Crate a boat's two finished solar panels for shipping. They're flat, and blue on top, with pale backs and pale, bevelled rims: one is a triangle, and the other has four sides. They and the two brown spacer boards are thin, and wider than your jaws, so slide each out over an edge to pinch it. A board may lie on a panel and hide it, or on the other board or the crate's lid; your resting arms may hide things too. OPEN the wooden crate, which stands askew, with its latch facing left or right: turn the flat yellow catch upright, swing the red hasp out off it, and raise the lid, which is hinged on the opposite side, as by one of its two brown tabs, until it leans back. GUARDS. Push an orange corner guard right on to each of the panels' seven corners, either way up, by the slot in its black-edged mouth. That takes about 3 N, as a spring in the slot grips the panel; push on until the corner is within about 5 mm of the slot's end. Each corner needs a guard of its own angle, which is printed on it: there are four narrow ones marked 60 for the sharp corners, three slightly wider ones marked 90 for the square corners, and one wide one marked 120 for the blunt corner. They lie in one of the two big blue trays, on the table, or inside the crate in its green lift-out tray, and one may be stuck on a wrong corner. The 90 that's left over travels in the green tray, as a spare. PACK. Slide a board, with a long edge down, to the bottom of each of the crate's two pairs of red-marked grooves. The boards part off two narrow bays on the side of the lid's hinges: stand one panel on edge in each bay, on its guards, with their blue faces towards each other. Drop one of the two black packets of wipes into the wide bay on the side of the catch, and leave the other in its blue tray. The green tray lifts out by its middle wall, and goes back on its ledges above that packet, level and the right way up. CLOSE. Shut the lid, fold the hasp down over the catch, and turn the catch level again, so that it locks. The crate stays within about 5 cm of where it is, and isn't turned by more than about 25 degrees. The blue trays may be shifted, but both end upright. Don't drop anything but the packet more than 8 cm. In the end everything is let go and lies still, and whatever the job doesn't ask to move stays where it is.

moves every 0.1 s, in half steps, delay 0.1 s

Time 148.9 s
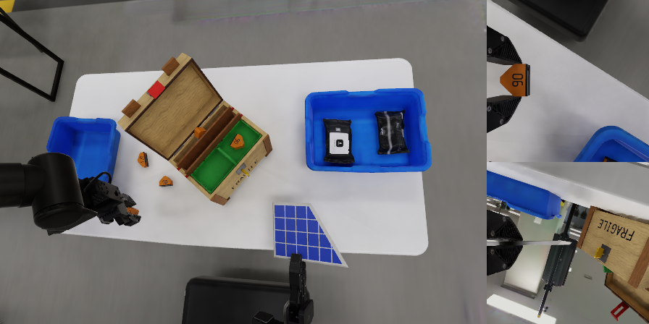C573 R501688240501480598465408482005e515630134 L386692266491599494451501587038e362556254

Re521504514 L577462467499454488490
Re521504514 L579464466497454486490
R494500501 L581468468495454484490
L584472470493452485490
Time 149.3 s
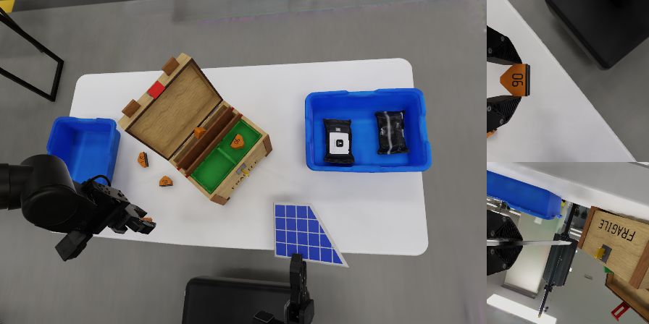C573 R501688240501480598465408482005e517630135 L401685259502600491424507565038e358554251

L588478472493452485490
L590482472493452485490
L592486475489452485490
Re515504511 L595490481489452485490
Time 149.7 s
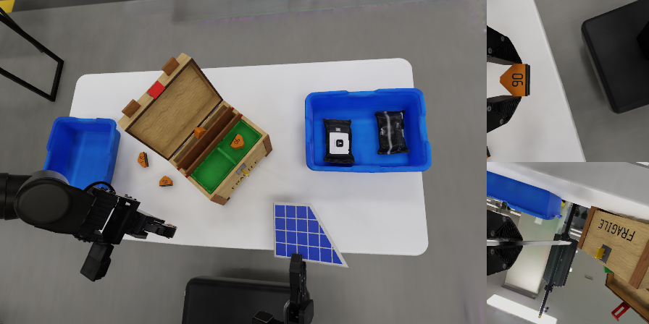C573 R501688240501480598465408482005e517630135 L419680255516598490408518534038e355557251

Re515504511 L598496493491450485490
R496498502 L600502495489452485490
L603506506487452485490
L606510514487452485490
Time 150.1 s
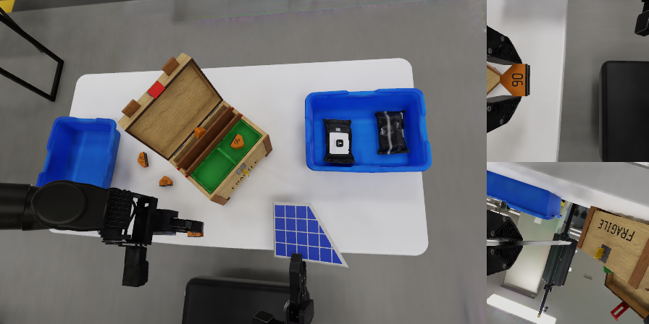C573 R501688240501480598465408482005e519631136 L439680255530595492404529497038e357564253

L608516534489452485490
L608518542489454487490
L603520553491458489490
L600522557491462489490
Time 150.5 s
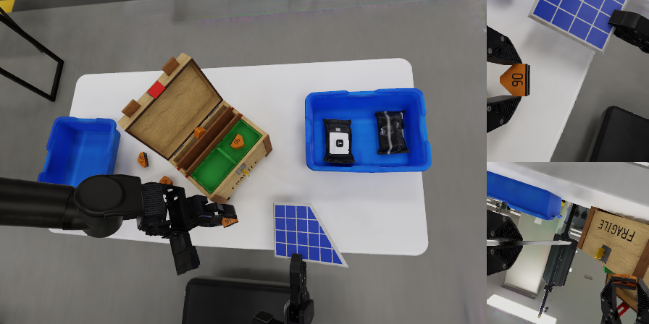C573 R501688240501480598465408482005e519631136 L461684264540591498415537463038e366575257

L588522560491466491490
L578520559493470493490
Re509504509 L561514547496476496490
Re511504509 L545510534496482496490
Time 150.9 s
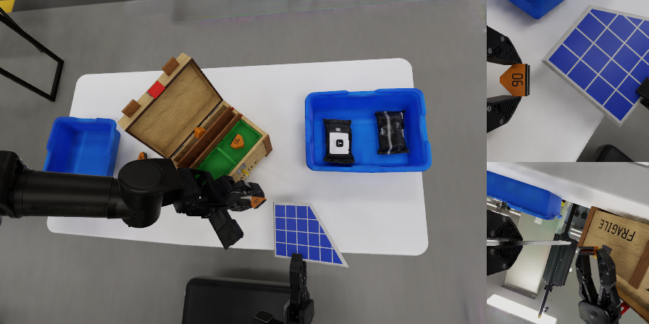C573 R502688240502480598465408482005e519631137 L478688276545589504428539443038e378585259

R496498500 L526504518496492496490
L507502505
hold
L502498496
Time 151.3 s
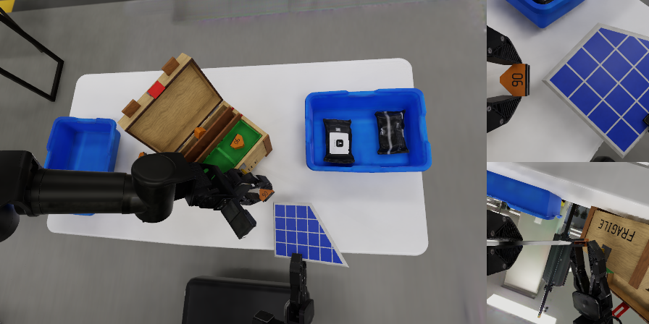C573 R501688240501480598465408482005e521631137 L482689280546589505432539439038e382588259

L502498496
L504500496
L502500498
hold
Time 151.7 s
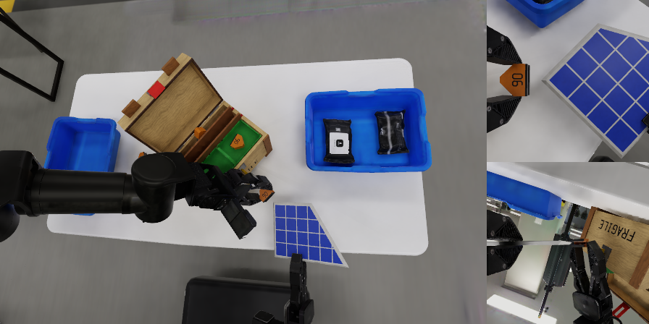C573 R501688240501480598465408482005e521631137 L482689280546589505432539438038e382588259

hold
hold
L506500495502498500490
L511500489502496502490
L516500478
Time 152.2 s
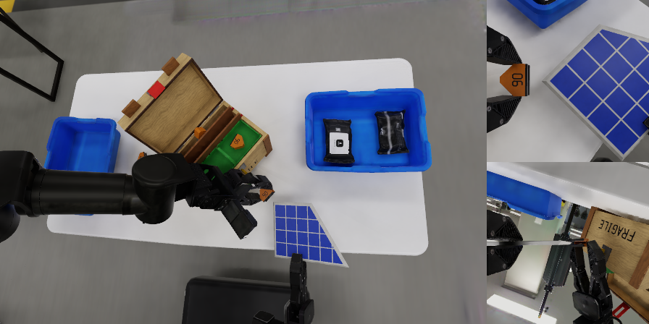C573 R501688240501480598465408482005e521631138 L482689280546589506433539437038e383588259

L516498480
L513496485e500514496
L511494485e496516496
L511496487
